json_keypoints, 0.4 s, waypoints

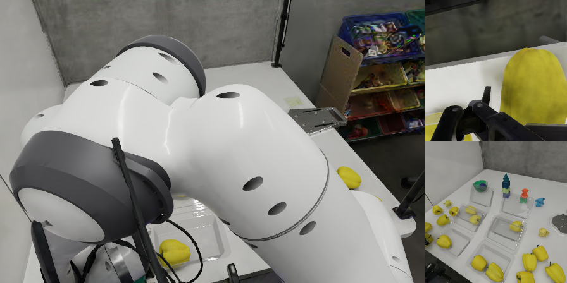R 300 335 37, 1 -2 -100, 21 98 -1, 87. Camera -112 214 860, 73 -19 -66, -26 -97 0
{"arm": {"points": [298.9, 336.4, 157.1, 288.9, 282.1, 37.8, 311.4, 387.0, 36.4]}}

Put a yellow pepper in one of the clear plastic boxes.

{"arm": {"points": [299.9, 338.0, 158.4, 294.6, 311.0, 38.3, 305.5, 365.4, 38.4]}}
